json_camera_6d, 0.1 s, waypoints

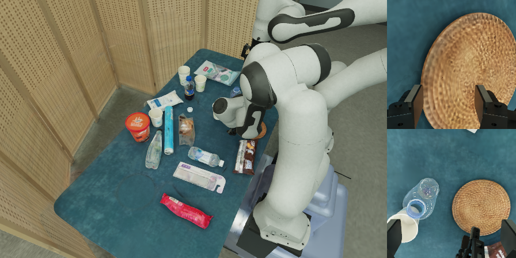R 290 -291 1121, 1 63 77, 85 40 -34, 85. L 253 -4 1230, 45 27 85, 69 -71 -14, 45. Camera 997, 0 -63 -78
{"right": {"position": [0.290, -0.291, 1.121], "rotation": [0.524, -0.662, 0.535, 0.851, 0.402, -0.337], "gripper": 0.085}, "left": {"position": [0.253, -0.004, 1.230], "rotation": [-0.568, -0.650, 0.505, 0.689, -0.711, -0.140], "gripper": 0.045}}

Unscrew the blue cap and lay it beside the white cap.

{"right": {"position": [0.290, -0.291, 1.121], "rotation": [0.524, -0.662, 0.535, 0.851, 0.402, -0.337], "gripper": 0.085}, "left": {"position": [0.226, -0.041, 1.183], "rotation": [-0.510, -0.677, 0.532, 0.757, -0.646, -0.096], "gripper": 0.045}}
